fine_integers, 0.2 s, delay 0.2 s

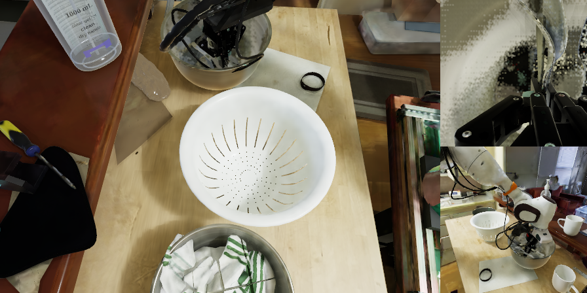R 580 -206 42, -15 15 -98, 72 69 -1, 9. Camera 465 303 579, 11 -44 -89, -97 -24 0
57981,-20593,4175,-11573,-27027,-1122,889

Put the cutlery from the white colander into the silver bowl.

57837,-20456,4184,-11584,-27088,-1127,0
